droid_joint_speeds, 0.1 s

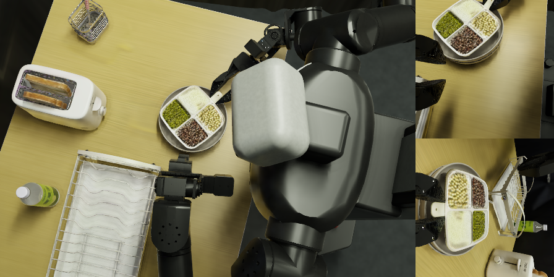R joints 48 -33 -5 -109 -11 -18 40, 228 -183 67, 53 74 -41, 81 -58 0, 22. L joints -31 52 -57 -137 -40 -9 -83, 258 55 157, 5 -28 -96, -15 95 -28, 23. Camera 157 181 1353, 5 -18 -98, -97 -25 0

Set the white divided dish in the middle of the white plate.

[-0.07, 0.01, 0.05, 0.11, 0.01, -0.05, 0.00, 1.00, 0.00, 0.00, 0.00, 0.00, 0.00, 0.00, 0.00, 0.74]
